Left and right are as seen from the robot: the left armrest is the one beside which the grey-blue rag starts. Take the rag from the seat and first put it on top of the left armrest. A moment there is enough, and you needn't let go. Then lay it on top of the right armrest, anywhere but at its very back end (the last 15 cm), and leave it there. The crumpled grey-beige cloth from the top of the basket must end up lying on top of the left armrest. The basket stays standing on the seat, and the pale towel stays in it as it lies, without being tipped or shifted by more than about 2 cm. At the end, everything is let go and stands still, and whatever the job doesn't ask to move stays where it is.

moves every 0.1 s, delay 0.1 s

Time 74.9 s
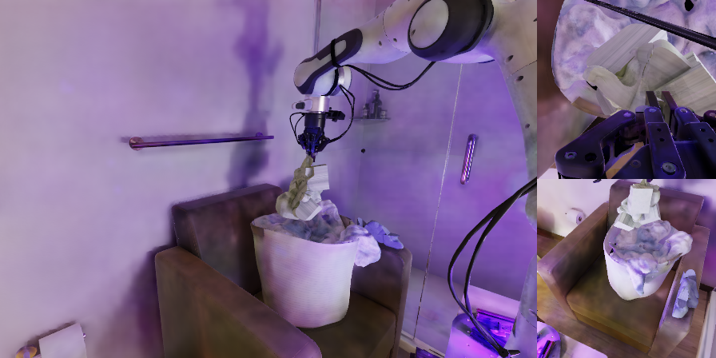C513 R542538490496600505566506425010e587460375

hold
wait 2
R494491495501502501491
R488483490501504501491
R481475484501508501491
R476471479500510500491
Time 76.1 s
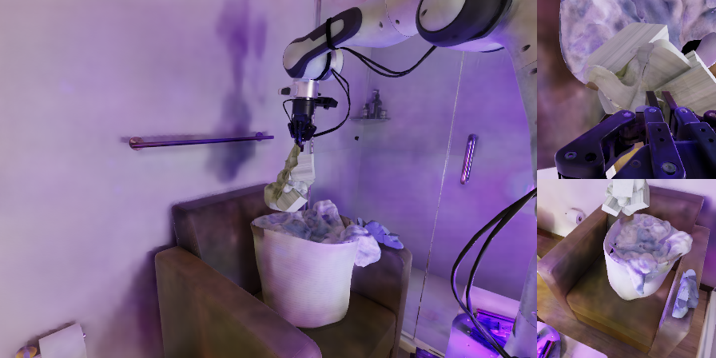C513 R528527480496600507549508413010e585456369

R455501460499525499491
R454501460500526499491
R454501461500526499491
R453501461501526499491
R453500462501526499491
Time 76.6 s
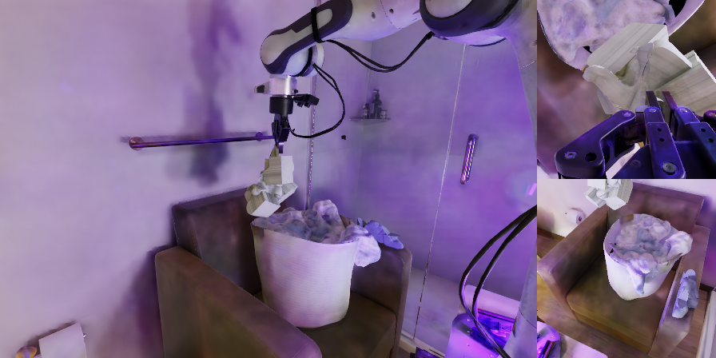C513 R509527465498600506519507402010e580455363

R453500462501526499491
R453500463500526500491
R452500464500526500491
R451500465500526499491
R450501467500527499491
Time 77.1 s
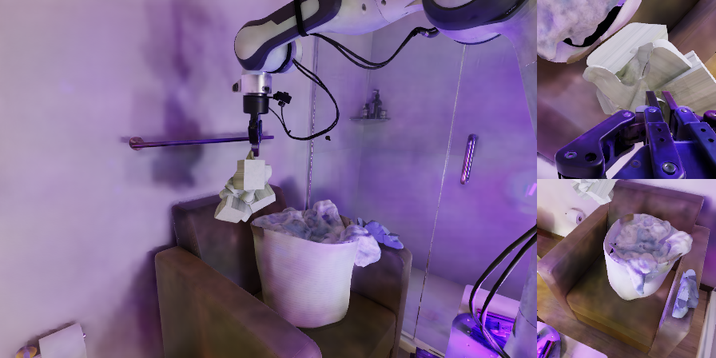C513 R490527448500600507486507401010e575455359

R447503469500527498491
R448511472500526498491
R449518475500526498491
R455530481500523498491
R460538485501521498491
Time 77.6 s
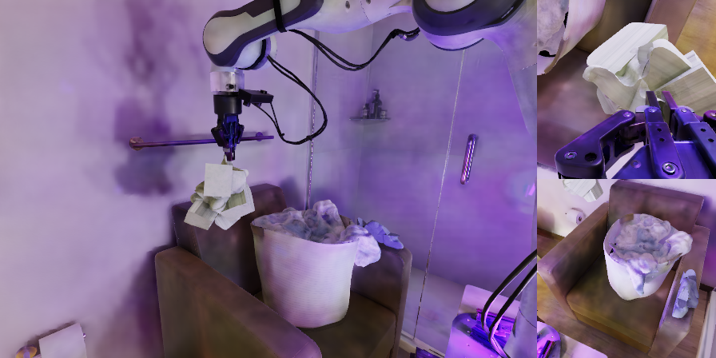C513 R471530432502600505452506412010e567459357

R470547493501518498491
R475551498501516499491
R482555505502512500491
R488558508502510500491
R493557508501508500491
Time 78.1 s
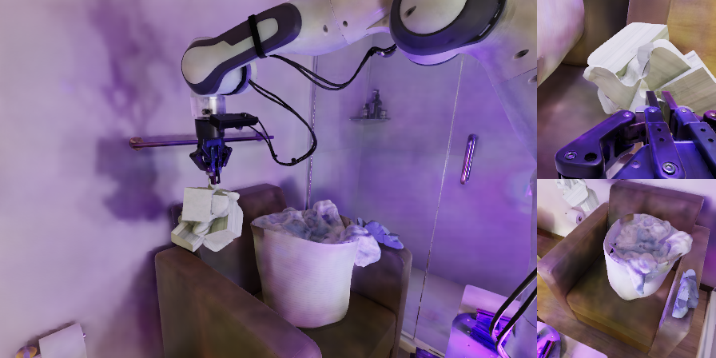C513 R464546428505600504437506422010e560464357

R495554507501507500491
R496544506501505501491
R495536505501504501491
R496523504
R495513503
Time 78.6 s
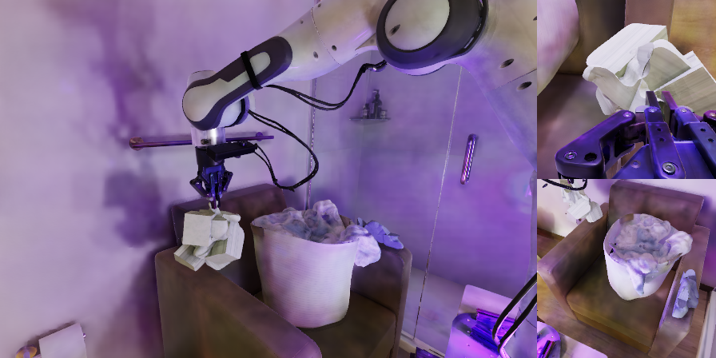C513 R464563429506600505432507427010e557468359

R495507503
R495505504
R495505504
R496505504
R496505503
R496505502
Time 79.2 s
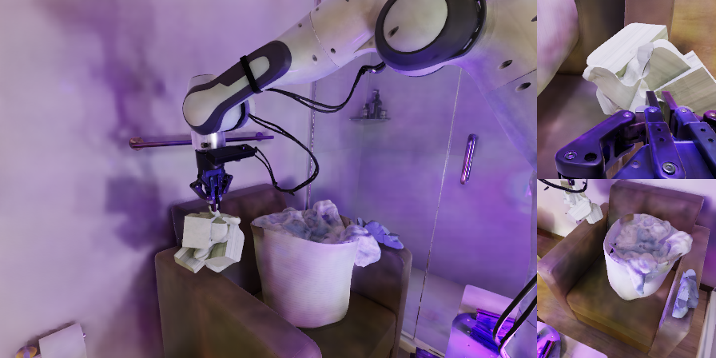C513 R463564429505600505431507428010e557468359

R497503501
R497501501
R497499501
R497498501
R498498500
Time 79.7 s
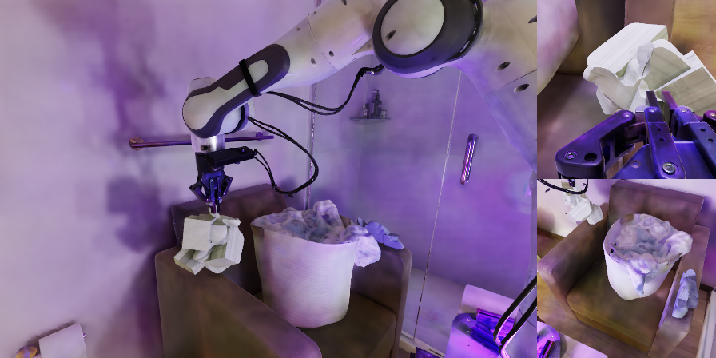C513 R463565430505600506431508428010e556469359

hold
hold
hold
hold
hold
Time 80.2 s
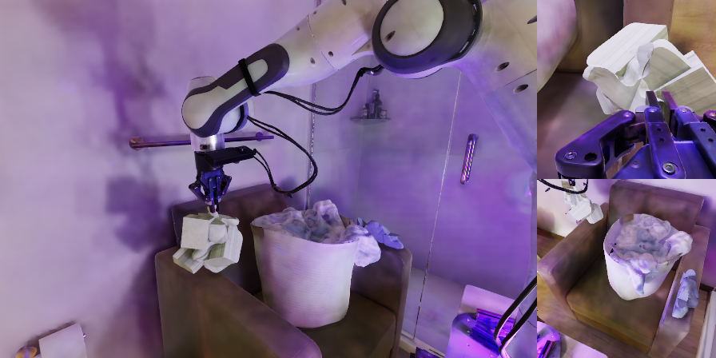C513 R462565430504600505431507428010e556469359

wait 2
R501509497
R501519494
R503528490
R504534487
R507535485
R510532484
R515528482
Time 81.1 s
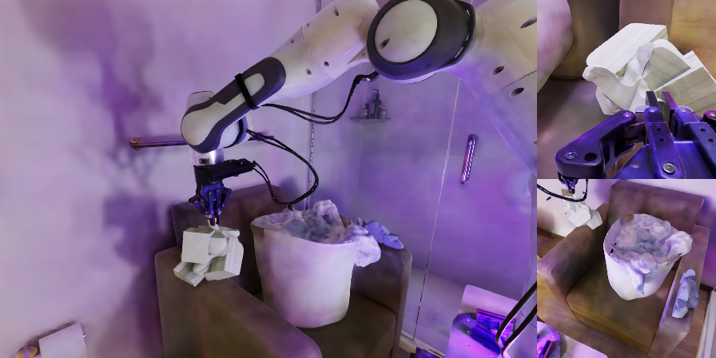C513 R463576426506600504431507428010e554471359

R518525481
R521523480
R523521478
R525519477
R526518476
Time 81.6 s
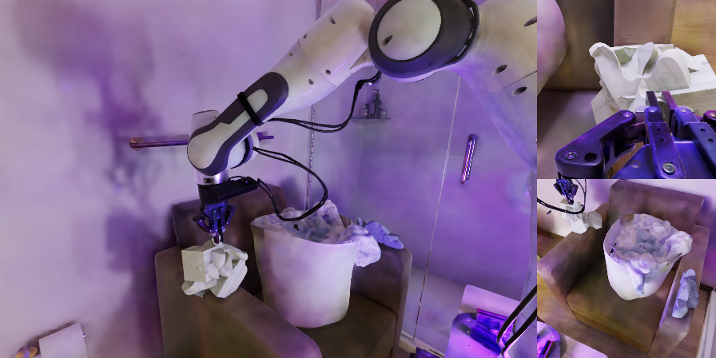C513 R467587421506600504431507428010e554470358

R527517476
R527516476
R526515477
R525514478
R520507483
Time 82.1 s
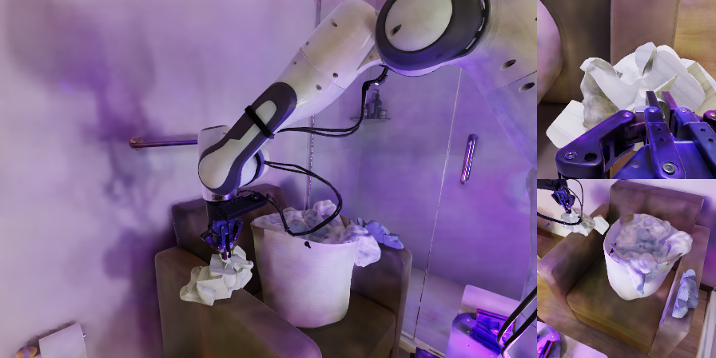C513 R473595415506600504431507428010e555468356

R515501487
R511496491
R508493493
R509495493
R509498494
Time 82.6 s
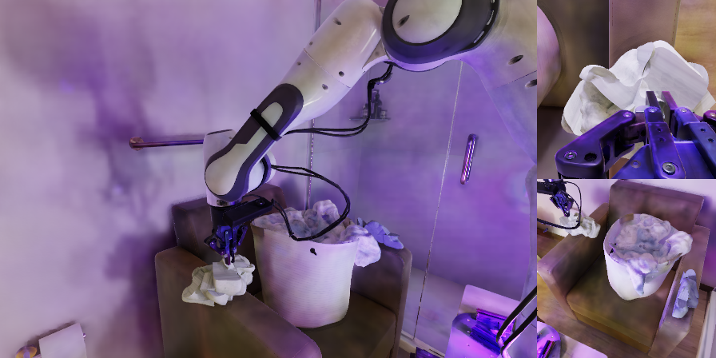C513 R475595413504600505431506428010e557466355

R507502496
R504504498
R501504500
R499503501
R497502502
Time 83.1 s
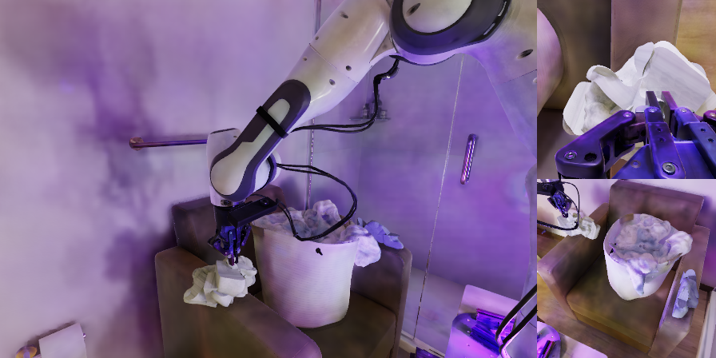C513 R477595411505600505431507428010e558464354

R497501502
R497501502
R497501502
R497501502
R497501502
R497501502
R498502502
R499502502
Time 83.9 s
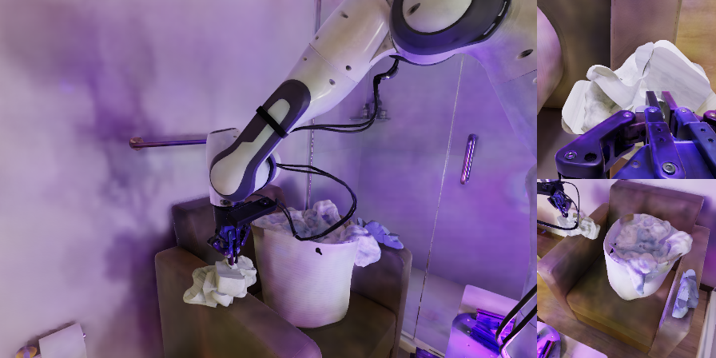C513 R477595411505600505431507428010e558464354

R499502502
R500502501
hold
hold
hold
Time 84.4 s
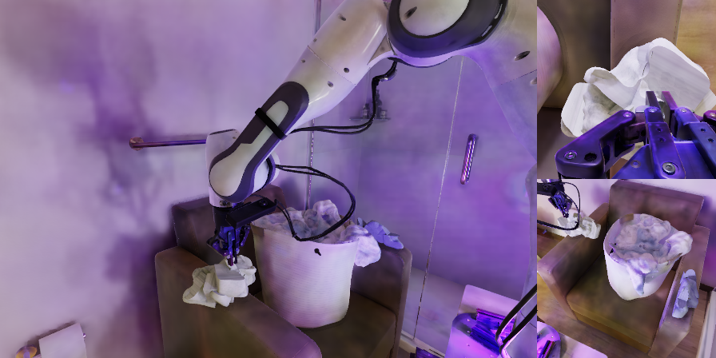C513 R476596412505600505431507428010e558465355

hold
hold
R504505497
R507510493
R510516490
R513519488
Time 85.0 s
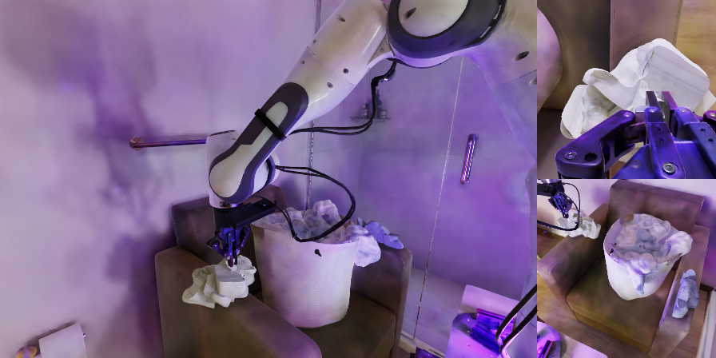C513 R477597411505600505431507428010e557465355

R513520488
R514520488
R511513491
R508508494
R505505497
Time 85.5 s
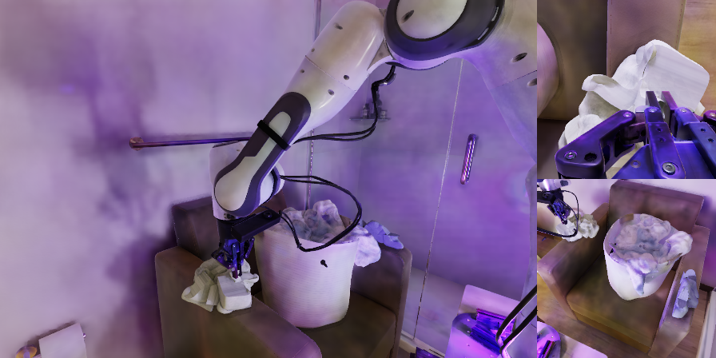C513 R480603407506600504432507427010e557466355

R504503499
R504503500
R504502501
R504501501
R504500502
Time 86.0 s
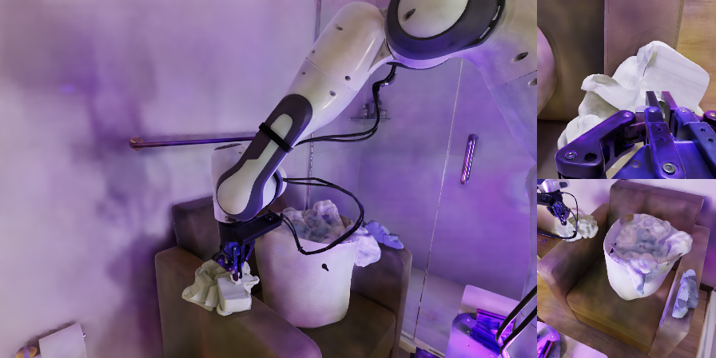C513 R480604407505600504431506428010e557466355

R503500502
R503500501
R502499501
hold
hold
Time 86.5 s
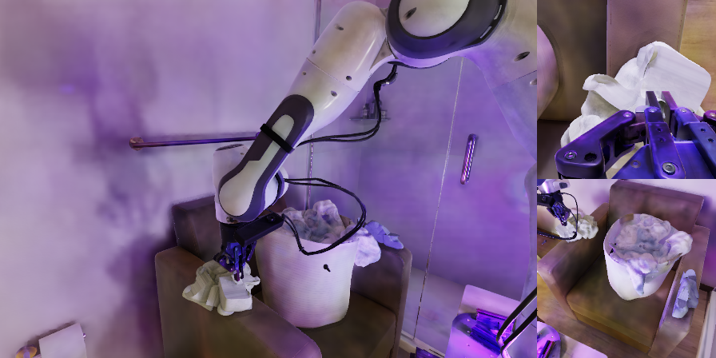C513 R481604407505600505431507428010e557465354

hold
hold
hold
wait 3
R499499499500500500524
R499499499500500500524
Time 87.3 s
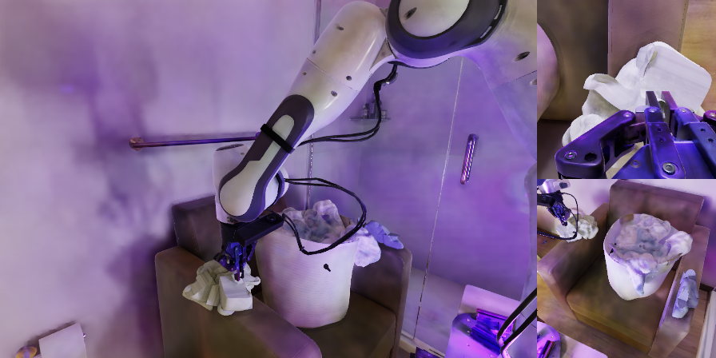C513 R481604407505600505431507428010e557465354

R499499499500500500523
R500500499500500500515
R500500499500500500506
hold
hold
